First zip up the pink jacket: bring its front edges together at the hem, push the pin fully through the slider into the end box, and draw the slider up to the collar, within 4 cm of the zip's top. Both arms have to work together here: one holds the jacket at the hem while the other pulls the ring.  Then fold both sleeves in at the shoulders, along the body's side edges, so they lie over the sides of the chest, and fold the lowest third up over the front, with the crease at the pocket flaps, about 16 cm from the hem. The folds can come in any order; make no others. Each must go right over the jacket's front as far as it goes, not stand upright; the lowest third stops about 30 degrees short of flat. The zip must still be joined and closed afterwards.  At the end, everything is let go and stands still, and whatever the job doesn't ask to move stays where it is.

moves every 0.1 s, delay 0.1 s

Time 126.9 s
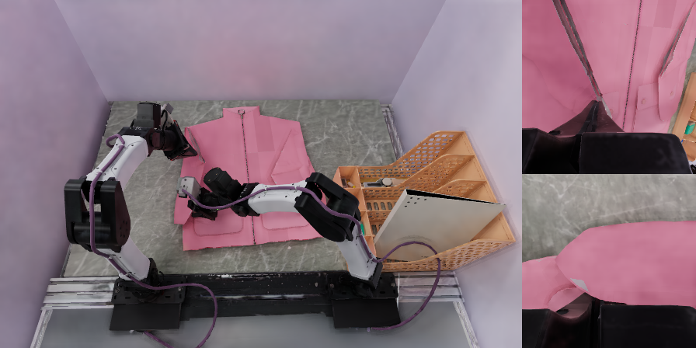C559 R450728351416555502503501600000 L452706396542574552580442517000

R493485504
R493485504
R493486504
R496490503
R498494502
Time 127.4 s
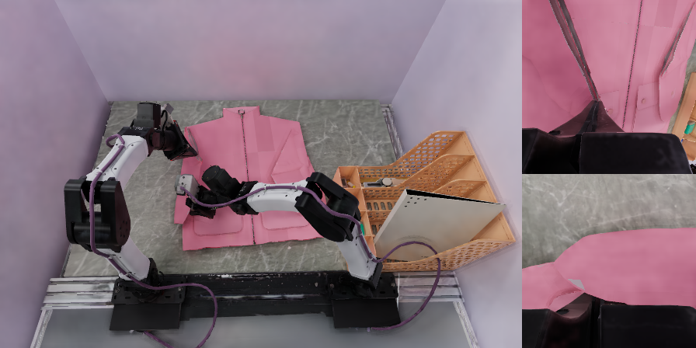C559 R448726351416554503504501600000 L452705396542574552580442517000

R499496501
R499496501
R499496501
R499496501
R499496501
R499496501
R499496501
R499496501
R499496501
R499496501
R499496501
R499496501
R499497501
R499497501
R499497501
R499497501
R499497501
R511501501
R523505501500500500500
R536509500500500499500
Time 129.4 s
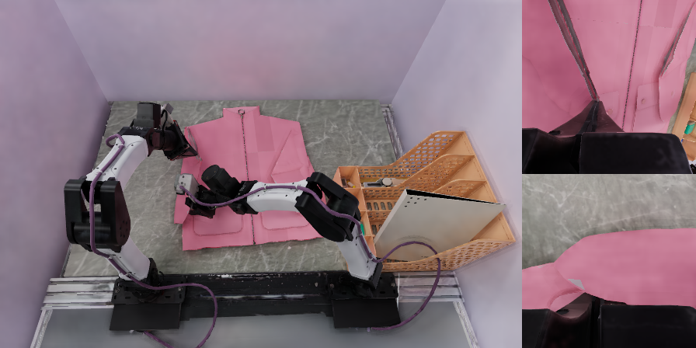C559 R448725351415553503504501600000 L452705396542574552580442517000

R546513498
R551512498502499495500
R553510495504499493500
R548507493505498493500
R549505489508499489540
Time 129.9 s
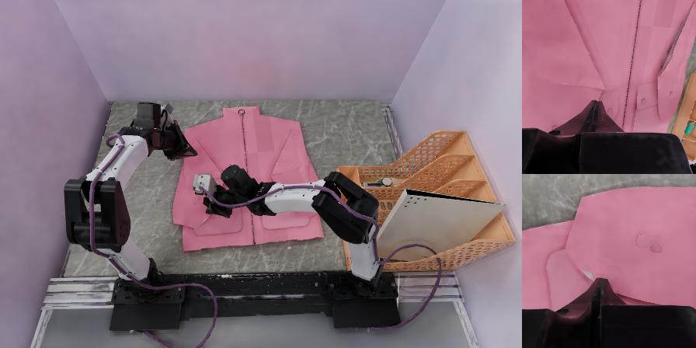C559 R463724352416554507506496600000 L452705396542574552580442517000

R551507487511501484540
R554511484514503479540
R556513482515505475540
R554516477516505472540
R555519477516506470533
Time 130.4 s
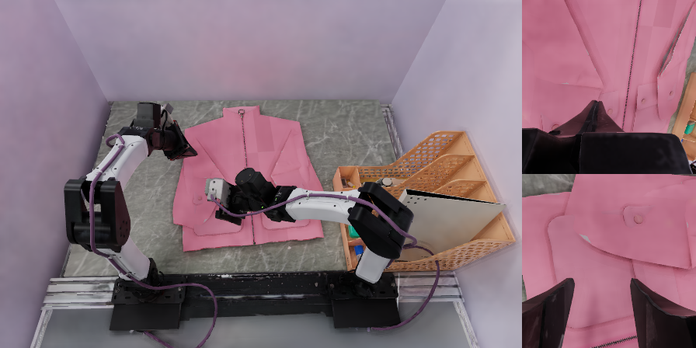C559 R475715349422559521508476597077 L452705396542574552580442517000

R558522479517507469511
R561522482517508468505
R563521484518508468500
R563519486519509468500
R565523487519509468500
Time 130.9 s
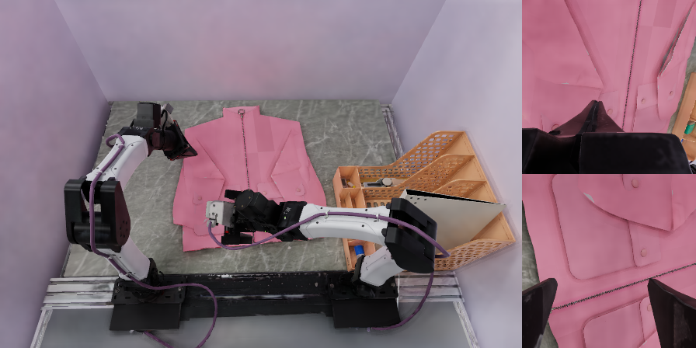C559 R486710340437567539505454588087 L452705396542574552580442517000

R566526487520509467500
R566535490519509468500
R563538493518509470500
R559538496516509474500
R548530500512508479500
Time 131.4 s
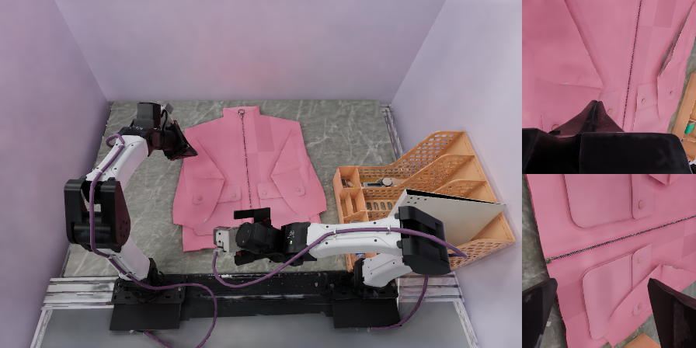C559 R499715334455570556496436577087 L452705396542574552580442517000

R538529502509507484500
R531530504506506486500
R529534503505505487500
R526534502504503488500
R523532501503503489500
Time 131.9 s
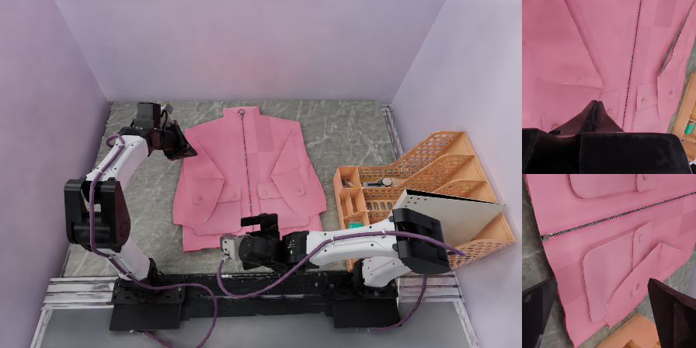C559 R504719334462569562495431573087 L452705396542574552580442517000

R521530501503502490500
R520529501503503490500
R521531500503502490500
R522528500503502489500
R522525501502502490500
